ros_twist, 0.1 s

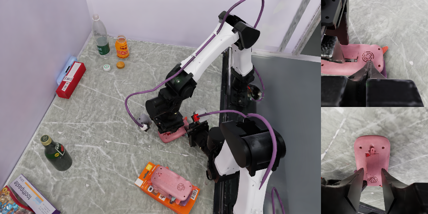R 262 -26 49, 16 13 -98, 65 -76 1, 34. L 203 -43 39, 63 -75 -21, -76 -65 2, 0. Camera 216 461 850, 10 -58 -81, -98 -19 1

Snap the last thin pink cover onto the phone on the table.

right_twist: {linear: {x: 0.002, y: -0.003, z: -0.001}, angular: {x: 0.00, y: 0.00, z: 0.00}}
right_gripper: {position: 0.033}
left_twist: {linear: {x: 0.000, y: 0.000, z: 0.000}, angular: {x: 0.00, y: 0.00, z: 0.00}}
left_gripper: {position: 0.000}
